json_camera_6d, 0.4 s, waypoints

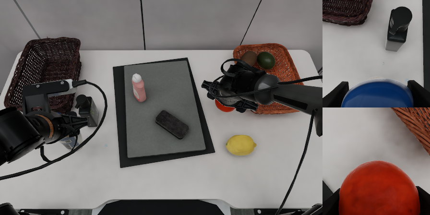R 210 -25 705, 21 14 97, 87 43 -25, 67. L -247 45 542, -13 3 99, 97 -19 14, 59. Camera 688, 0 -49 -87
{"right": {"position": [0.210, -0.025, 0.705], "rotation": [0.452, -0.891, 0.031, 0.867, 0.431, -0.248], "gripper": 0.067}, "left": {"position": [-0.247, 0.045, 0.542], "rotation": [-0.191, -0.982, 0.006, 0.973, -0.189, 0.136], "gripper": 0.059}}

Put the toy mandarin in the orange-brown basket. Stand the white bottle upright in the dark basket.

{"right": {"position": [0.210, -0.025, 0.705], "rotation": [0.457, -0.889, 0.029, 0.865, 0.437, -0.247], "gripper": 0.027}, "left": {"position": [-0.244, 0.034, 0.532], "rotation": [-0.201, -0.979, -0.024, 0.972, -0.202, 0.120], "gripper": 0.019}}
